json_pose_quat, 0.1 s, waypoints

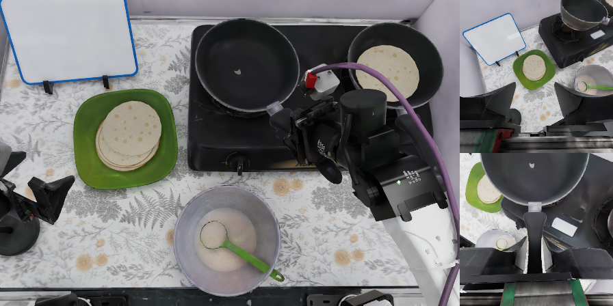R 347 -149 237, 59 42 -69, 48 -87 -12, 30. L 270 283 296, 82 -38 -43, -42 -91 0, 92. Camera 145 -3 852, 26 -3 -96, -1 -100 3
{"right": {"position": [0.347, -0.149, 0.237], "rotation": [0.150, -0.895, -0.208, -0.365], "gripper": 0.030}, "left": {"position": [0.270, 0.283, 0.296], "rotation": [0.116, 0.827, -0.180, 0.520], "gripper": 0.092}}

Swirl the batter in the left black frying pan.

{"right": {"position": [0.382, -0.145, 0.226], "rotation": [0.126, -0.877, -0.242, -0.396], "gripper": 0.000}, "left": {"rotation": [0.117, 0.826, -0.181, 0.521]}}
